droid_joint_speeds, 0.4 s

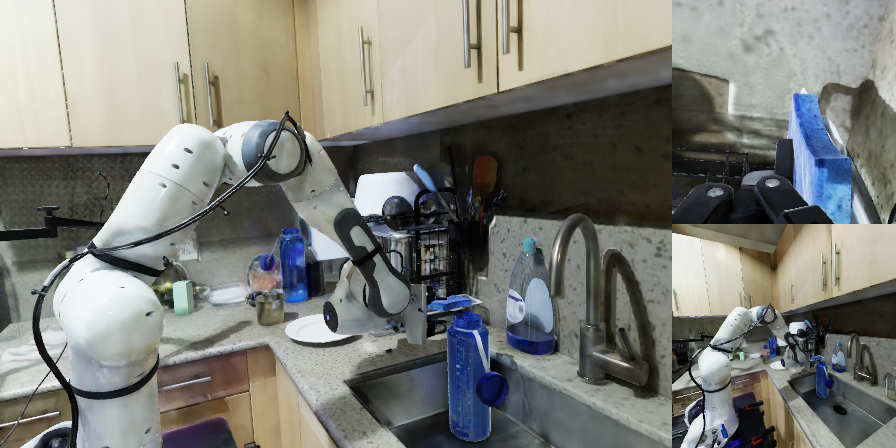R joints 13 35 2 -113 -165 131 70, 753 168 89, 98 7 -18, -16 -15 -98, 53. Camera 35 -666 460, 45 89 -12, 89 -46 -6

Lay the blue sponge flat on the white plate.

[0.12, 0.09, -0.14, 0.15, 0.00, 0.06, 0.09, 0.38]
